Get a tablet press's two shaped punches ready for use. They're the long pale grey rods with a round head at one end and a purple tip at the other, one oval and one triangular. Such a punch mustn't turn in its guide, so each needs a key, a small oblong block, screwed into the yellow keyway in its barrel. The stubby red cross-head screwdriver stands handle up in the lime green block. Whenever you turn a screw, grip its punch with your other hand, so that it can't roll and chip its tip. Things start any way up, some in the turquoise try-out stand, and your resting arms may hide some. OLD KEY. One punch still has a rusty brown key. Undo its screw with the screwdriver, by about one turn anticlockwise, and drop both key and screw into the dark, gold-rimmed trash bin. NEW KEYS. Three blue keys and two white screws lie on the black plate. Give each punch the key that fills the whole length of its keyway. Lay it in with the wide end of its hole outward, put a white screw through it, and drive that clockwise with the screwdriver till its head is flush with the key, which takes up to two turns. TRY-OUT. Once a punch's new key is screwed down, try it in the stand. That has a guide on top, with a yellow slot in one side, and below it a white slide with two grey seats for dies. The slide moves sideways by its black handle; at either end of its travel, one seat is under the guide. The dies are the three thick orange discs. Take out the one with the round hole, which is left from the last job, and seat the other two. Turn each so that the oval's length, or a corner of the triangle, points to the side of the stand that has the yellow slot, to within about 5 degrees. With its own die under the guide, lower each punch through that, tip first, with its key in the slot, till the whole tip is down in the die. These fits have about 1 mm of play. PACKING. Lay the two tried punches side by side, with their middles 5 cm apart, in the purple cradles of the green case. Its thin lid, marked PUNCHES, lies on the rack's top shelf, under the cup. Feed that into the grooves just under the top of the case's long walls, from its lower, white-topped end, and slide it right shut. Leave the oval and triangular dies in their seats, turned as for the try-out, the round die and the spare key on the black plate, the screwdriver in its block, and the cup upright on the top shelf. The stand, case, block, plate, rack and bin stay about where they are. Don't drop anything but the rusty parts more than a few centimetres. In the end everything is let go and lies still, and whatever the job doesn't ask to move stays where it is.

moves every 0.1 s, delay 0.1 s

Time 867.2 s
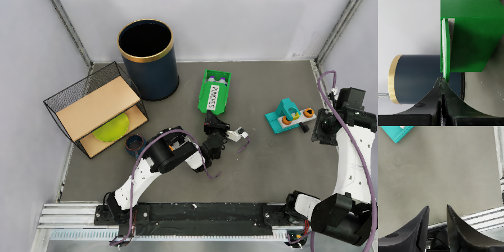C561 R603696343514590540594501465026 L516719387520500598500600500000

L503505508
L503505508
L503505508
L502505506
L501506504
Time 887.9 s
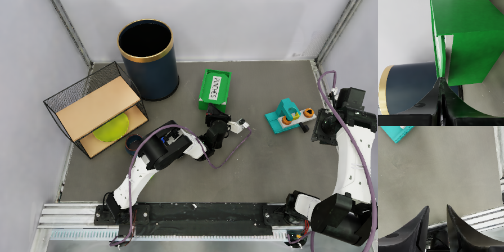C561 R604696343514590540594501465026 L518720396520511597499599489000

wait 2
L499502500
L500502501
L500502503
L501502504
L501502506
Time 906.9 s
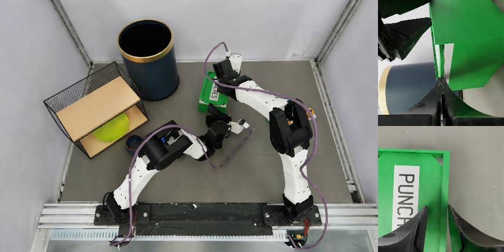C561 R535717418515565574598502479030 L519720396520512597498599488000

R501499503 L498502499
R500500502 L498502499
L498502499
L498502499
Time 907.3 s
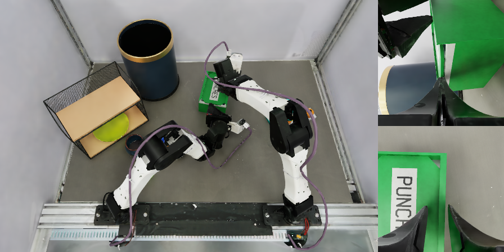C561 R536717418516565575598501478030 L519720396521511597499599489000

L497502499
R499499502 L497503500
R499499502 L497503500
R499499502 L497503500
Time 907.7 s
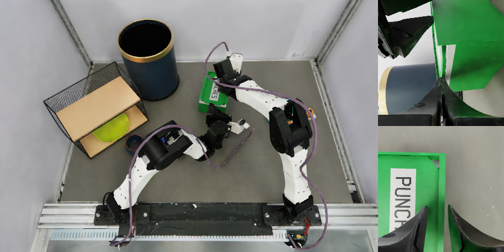C561 R536717418517564575598501478030 L519720396522511597499599489000

L497502499
R500495500 L497503499
R500492500 L498502500
R500488500 L498502500
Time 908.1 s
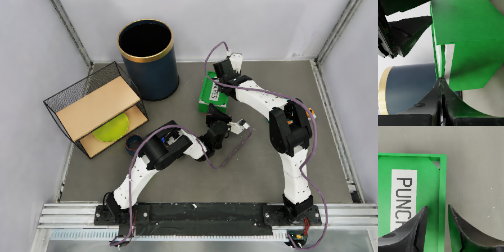C561 R536717419516564575598501478030 L519720396522511597499599489000

R500486499
R501486497
R502487495
R503491494
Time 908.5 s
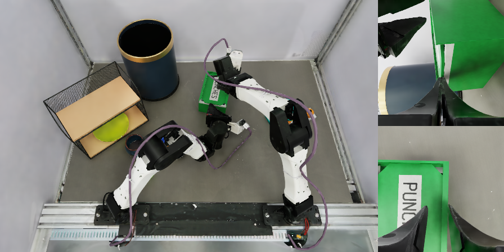C561 R535713420516563576598502478030 L519720396521511597498599489000

R503493494
R503496494
R503496494
R503495495
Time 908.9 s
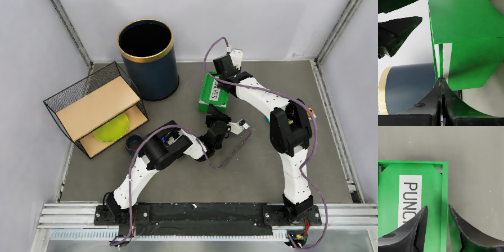C561 R535713420516563576598502478030 L519720396521512597498599488000

R503495495
R502494496
R501493497
R500492498
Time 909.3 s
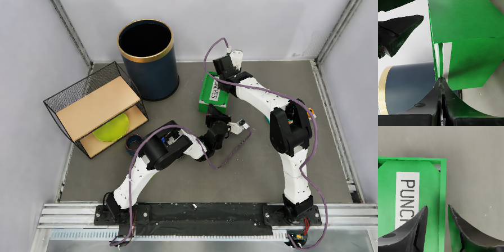C561 R536714419517565574598500478030 L518720396521512597498599488000

R500492500
R500492500
R500492501
R499494501
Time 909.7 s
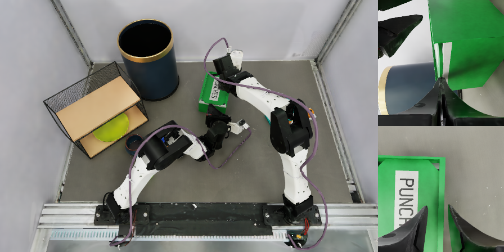C561 R536712418517565574598500478030 L518720396521512597498599488000

R499498501
hold
R500502501
R500502501
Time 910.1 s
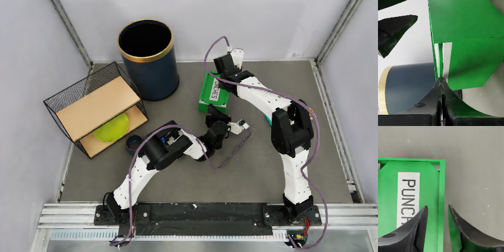C561 R536711418516564575598501478030 L518720396521512597498599488000

R500502501
R499502500
R499502500
R499502500
R500502501
hold
R503488496 L499500496
R506474492499500500500 L499500491
R507472492 L498500491
R516473482497501499500 L497499489
R524481472495501499500 L499495488
R533493462491502498500 L500493486
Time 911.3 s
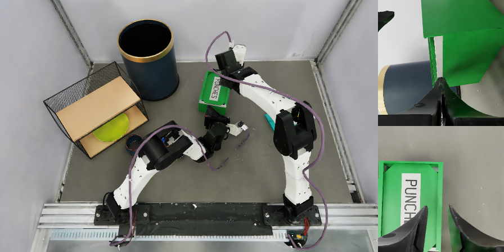C561 R538702416516563576597502478030 L517723394519514597495599487000

R531505463490502497500 L501490488502501497500
R530511462488501497500 L499479487502501497514
R528515460487500498500 L497468486502500498506
R532516455486500498500 L495460484
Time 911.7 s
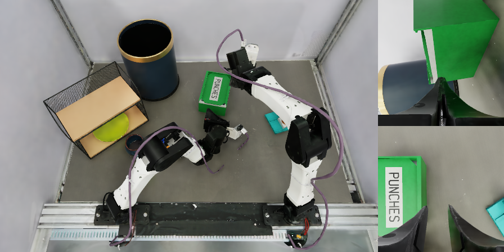C561 R549700406520567571597499474030 L515720391520514597495599486006

R526512460488500498500 L497465486
R527508461489500499500 L487475485498500504505
R526509461488500499500 L476488483493500510506
R531514455486500499500 L466493481490500515505
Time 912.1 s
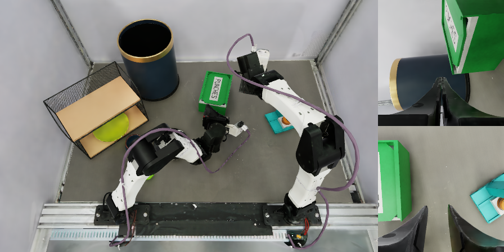C561 R556698399521570568596498473030 L513712388520514597495599487005

R526514460487500499500 L471492484492500512500
R527514459487500500500 L471493488492501511500
R526514458487500501500 L469499488490501512500
R529515454486500501500 L463504488488502515500
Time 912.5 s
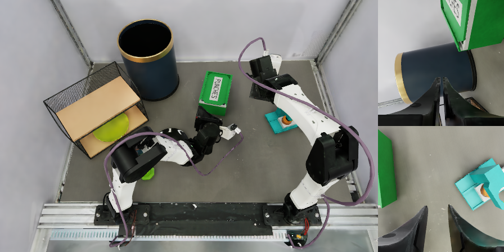C561 R564697390522574564596497471030 L505707383518522596486597481006

R525514459487500500500 L469503490489502513500
R524513459488499501500 L471503491489502511508
R524515458487499501500 L471506490488503512508
R528517453486499502500 L466510488486504513507
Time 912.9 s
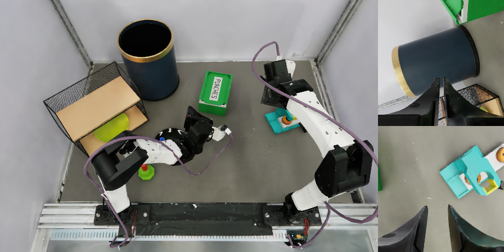C561 R574695379523577559595496469030 L494705381515532594476593472013

R523515459487499502500 L470510490488503512500
R523514459487499502500 L471510490487503512505
R522515458487498503500 L471512489486504512500
R525517453486498503500 L466515487484504513500
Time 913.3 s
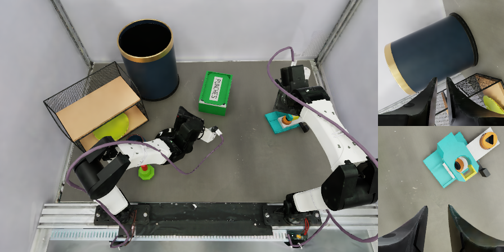C561 R582694371523580556594497467030 L486704379513540591469589465017

R521517458487498503500 L470514488486504511500
R520515459487498504500 L471514487486504511500
R519516459487498505500 L472518486484505512500
R522517454486498506500 L467520485482505513500
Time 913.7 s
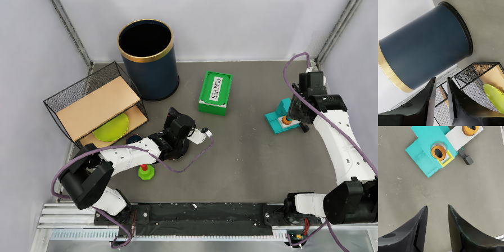C561 R591693362522582553594497465030 L477704377510549586463582457018

R518517459487498505500 L472518487484504511500
R516515459487497506500 L473519485484505511508
R515516459487496507500 L474521484483505511508
R519517455487496508500 L471522483481505512506
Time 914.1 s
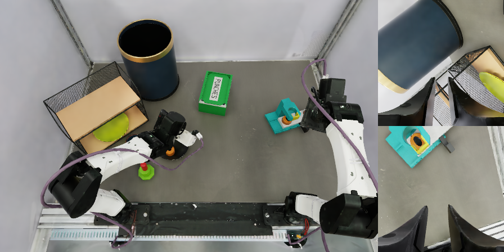C561 R599692353522584549593498463030 L468705375506559580456574449025

R515517460488497508500 L475519485484504510500
R502516472490495507500 L472521482480505511500
R491517484491493507500 L470523480478505512500
R487518490491493507500 L475519483481505510500
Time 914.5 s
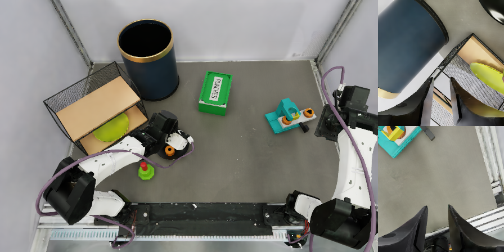C561 R607692344522586546592498461030 L459709372501571571449561439025

R489518491492496506500 L478517482481505509507
R490518492492497506500 L484515483482505507507
R491517492493498506500 L484514485482504507505
R492515493493498505500 L488511488486503505500
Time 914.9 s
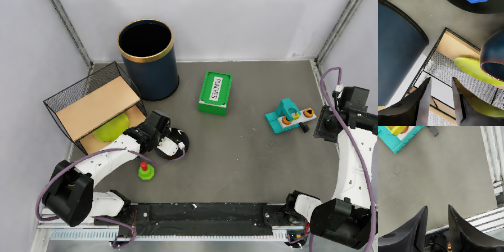C561 R605693343518588544593499463030 L451714368495580559444547432031

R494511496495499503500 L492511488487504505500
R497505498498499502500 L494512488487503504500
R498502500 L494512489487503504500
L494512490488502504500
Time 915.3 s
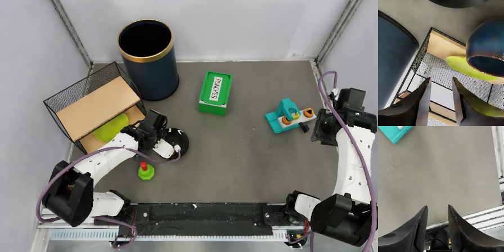C561 R604696342515590540593501464030 L448715365492585552441538429031

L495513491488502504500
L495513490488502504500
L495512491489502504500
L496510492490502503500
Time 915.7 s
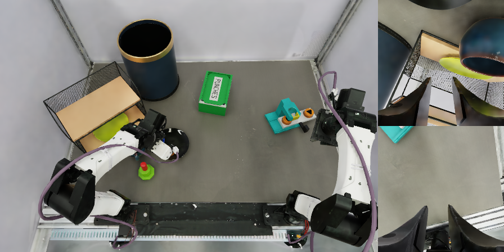C561 R604696342514590540593501464030 L447717364489588547440532427031

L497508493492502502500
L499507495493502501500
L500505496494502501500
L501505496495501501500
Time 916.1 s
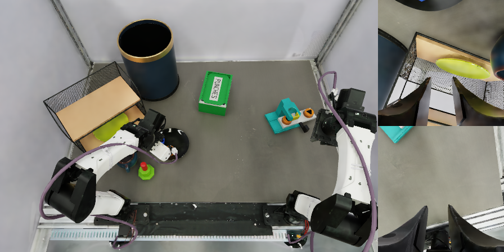C561 R604696342514590540593501464030 L446718363489589545439530426031

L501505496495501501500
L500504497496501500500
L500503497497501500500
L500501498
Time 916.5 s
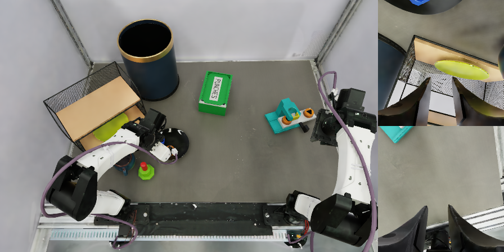C561 R604696342514590540593501464030 L446719362489590542439527426031

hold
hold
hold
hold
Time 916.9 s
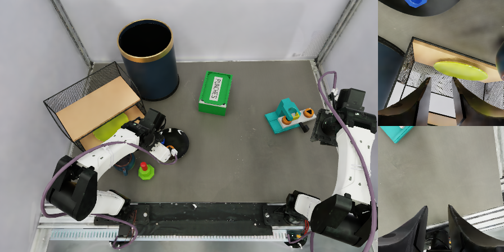C561 R604696342515590541593501465030 L446719362489590541438526426031

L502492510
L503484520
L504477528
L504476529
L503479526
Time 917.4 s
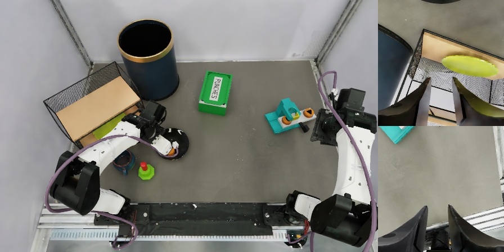C561 R604696342515590541594501465030 L448713370489590543439529426031

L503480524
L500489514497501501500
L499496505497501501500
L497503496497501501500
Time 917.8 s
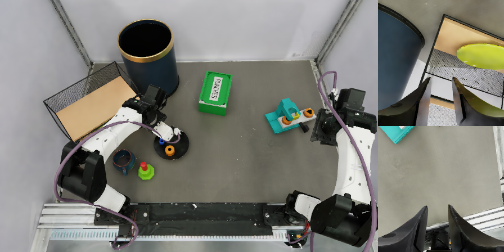C561 R604696342515590541594501465030 L449707378490589543439529426031

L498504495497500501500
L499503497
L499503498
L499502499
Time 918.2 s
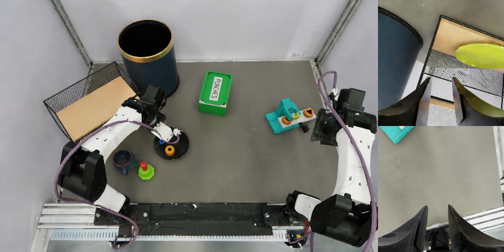C561 R604696342515590541594501465030 L449707376489590542438526426031

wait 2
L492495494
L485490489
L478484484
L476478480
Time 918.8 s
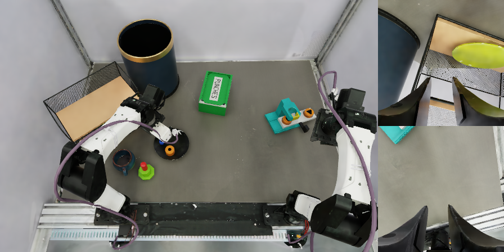C561 R604696342515590541594501465030 L446706375488591540439526425031

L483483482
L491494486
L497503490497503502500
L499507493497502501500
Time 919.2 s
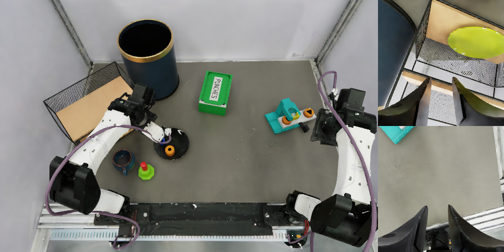C561 R604696342515590541594501465030 L442700373489590543440528425031

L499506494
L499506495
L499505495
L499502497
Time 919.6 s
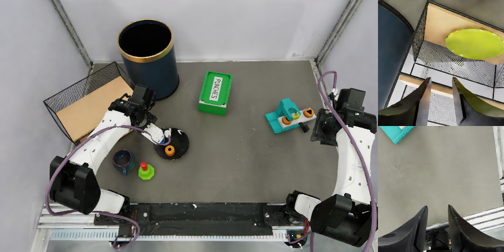C561 R604696342515590541594501465030 L441702371489591540439526425031

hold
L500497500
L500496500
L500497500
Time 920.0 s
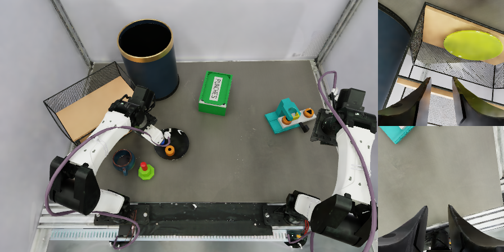C561 R604696342515590541594501465030 L441702371489591541438526426031

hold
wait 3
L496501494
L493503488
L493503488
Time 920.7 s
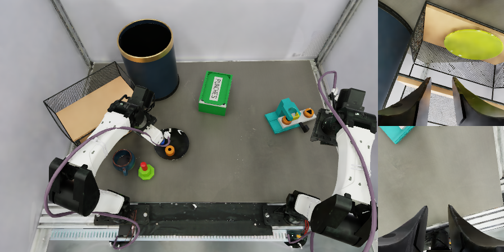C561 R604696342515590541594501465030 L441702370489591541438526426031

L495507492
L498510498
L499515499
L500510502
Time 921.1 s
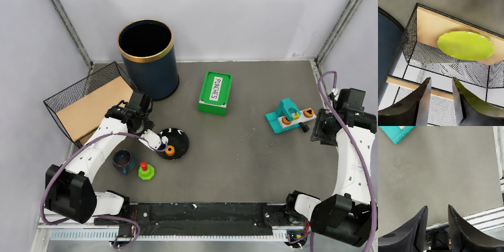C561 R604696342515590541594501465030 L439705366488591539438524425031

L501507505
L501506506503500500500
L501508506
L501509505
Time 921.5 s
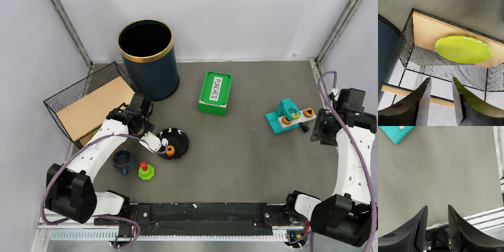C561 R604696342515590541594501465030 L439708366488591539438524425031

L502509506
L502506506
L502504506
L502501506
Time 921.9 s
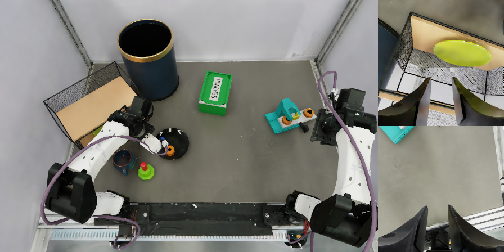C561 R604696342515590541594501465030 L439709366488591540438525425031

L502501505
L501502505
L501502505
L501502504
